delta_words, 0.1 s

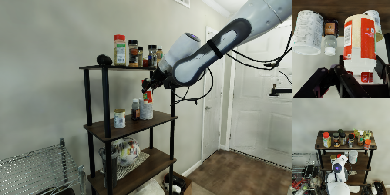R 6 85 757, -50 66 56, -74 2 -68, 52. Camera 308, 0 16 99, 100 0 0

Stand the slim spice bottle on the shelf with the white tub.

R right 2 down 33 away 20 ccw 1 tipleft 2 close 40
